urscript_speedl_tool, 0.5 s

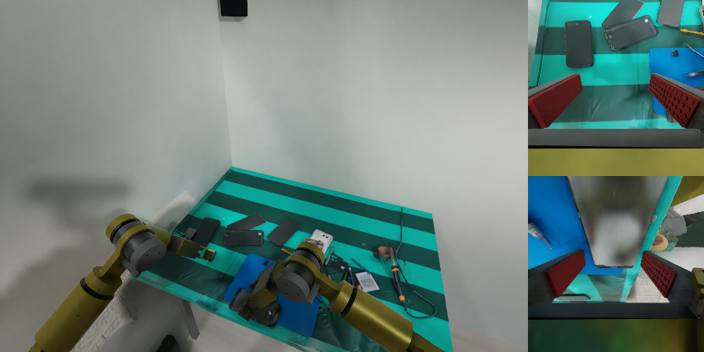R -54 754 407, -43 88 20, -41 1 -91, 76. L -201 667 518, 23 84 50, 91 -1 -41, 83. Base. Camera 776, 0 58 81, 100 0 0

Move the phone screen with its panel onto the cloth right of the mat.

speedl(in_tool([0.008, 0.004, 0.011, -0.01, 0.00, 0.00]), a=5) # right
rq_move(20) # right
speedl(in_tool([0.000, 0.000, 0.000, 0.00, 0.00, 0.00]), a=5) # left
rq_move(0) # left
set_base([0.000, 0.000, 0.000])
